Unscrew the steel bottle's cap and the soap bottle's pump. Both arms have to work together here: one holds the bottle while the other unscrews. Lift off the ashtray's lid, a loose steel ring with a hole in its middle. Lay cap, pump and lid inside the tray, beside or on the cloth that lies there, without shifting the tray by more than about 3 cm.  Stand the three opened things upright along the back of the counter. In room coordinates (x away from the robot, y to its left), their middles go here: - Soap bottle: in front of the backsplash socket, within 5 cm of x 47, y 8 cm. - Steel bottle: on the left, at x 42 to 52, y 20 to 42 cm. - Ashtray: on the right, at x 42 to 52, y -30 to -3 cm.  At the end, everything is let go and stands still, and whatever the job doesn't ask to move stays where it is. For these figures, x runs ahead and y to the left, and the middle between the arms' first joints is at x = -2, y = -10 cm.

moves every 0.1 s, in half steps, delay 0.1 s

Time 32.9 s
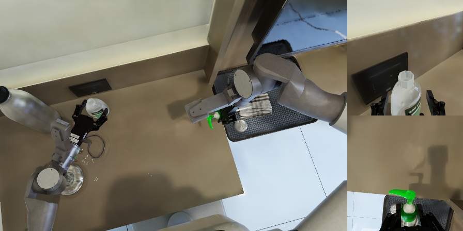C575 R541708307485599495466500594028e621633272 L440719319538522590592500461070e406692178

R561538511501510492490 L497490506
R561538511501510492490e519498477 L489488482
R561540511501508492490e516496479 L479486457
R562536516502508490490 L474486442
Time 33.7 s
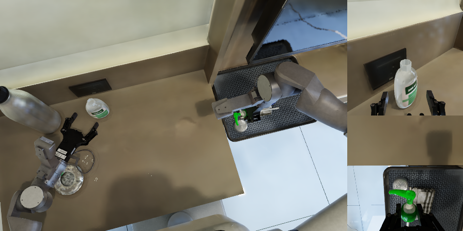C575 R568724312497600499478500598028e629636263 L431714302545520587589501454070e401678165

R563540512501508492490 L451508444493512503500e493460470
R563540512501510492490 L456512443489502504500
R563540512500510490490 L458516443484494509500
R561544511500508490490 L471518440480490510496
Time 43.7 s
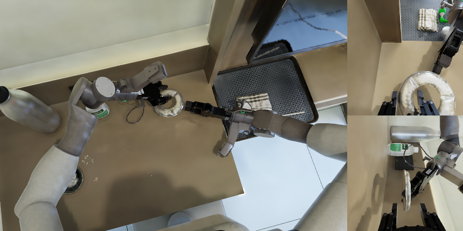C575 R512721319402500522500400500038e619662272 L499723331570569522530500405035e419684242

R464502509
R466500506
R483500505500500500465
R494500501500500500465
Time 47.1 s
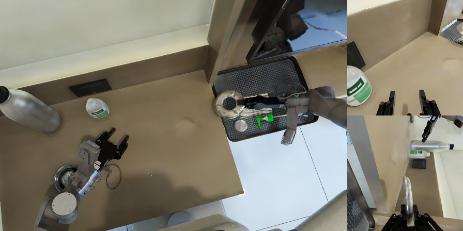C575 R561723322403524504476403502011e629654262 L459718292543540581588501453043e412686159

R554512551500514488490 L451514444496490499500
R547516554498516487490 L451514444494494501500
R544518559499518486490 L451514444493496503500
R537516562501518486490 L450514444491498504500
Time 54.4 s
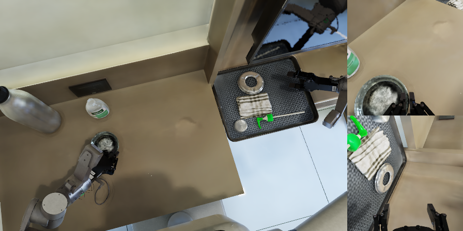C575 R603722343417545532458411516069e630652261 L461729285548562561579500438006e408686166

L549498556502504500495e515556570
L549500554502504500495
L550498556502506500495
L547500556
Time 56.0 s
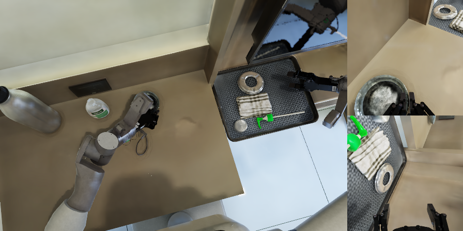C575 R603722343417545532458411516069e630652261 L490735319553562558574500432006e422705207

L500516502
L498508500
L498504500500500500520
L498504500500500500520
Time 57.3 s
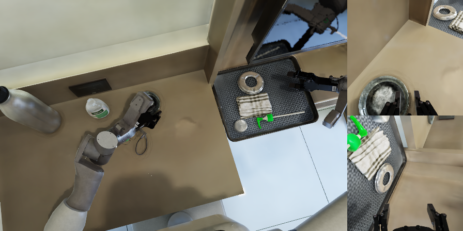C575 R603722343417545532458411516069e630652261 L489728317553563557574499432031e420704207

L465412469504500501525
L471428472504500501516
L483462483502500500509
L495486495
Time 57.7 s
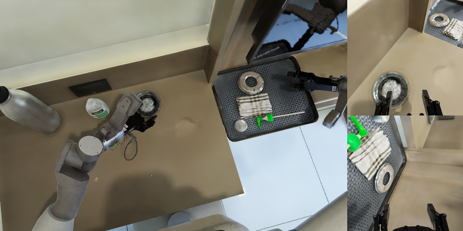C575 R603722343417545532458411516069e630652261 L483714312553562558574501432056e416702206

hold
hold
hold
hold
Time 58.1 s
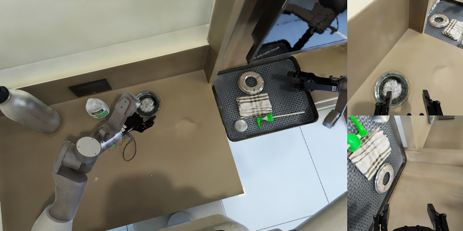C575 R603722343417545532458411516069e630652261 L483715312553562558574501432056e416702205

hold
hold
hold
hold
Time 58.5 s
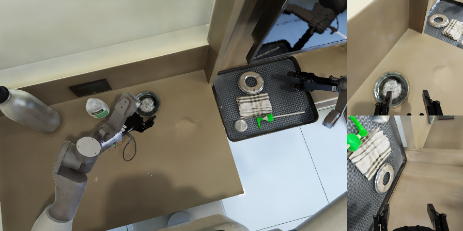C575 R603722343417545532458411516069e630652261 L483714312553562558574501432056e416702205

hold
hold
hold
hold
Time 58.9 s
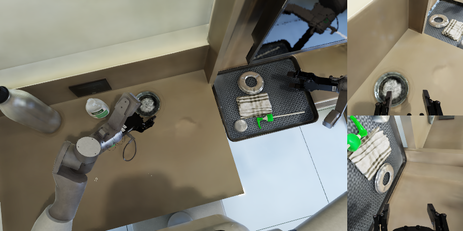C575 R603722343417545532458411516069e630652261 L483714312553562558574501432056e416702205

done
